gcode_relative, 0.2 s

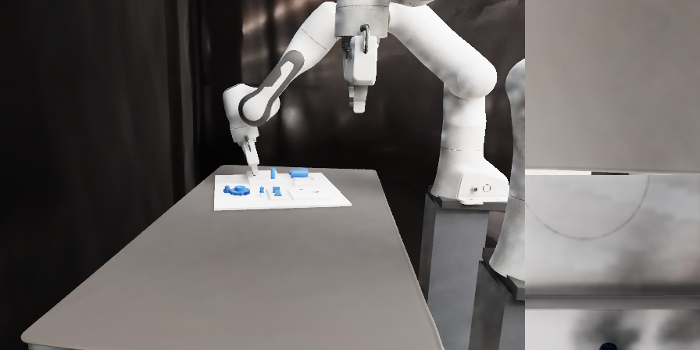R 620 -382 42, -24 -5 -97, 24 -97 -1, 27. L 331 255 315, 1 -2 -100, 3 -100 2, 78. Camera 381 1052 374, 14 -96 -23, -99 -15 0

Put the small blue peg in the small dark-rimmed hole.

T1 G91 G1 X-0.1 Y0.0 Z-2.7 A0.0 B0.0 C0.0 S28.2
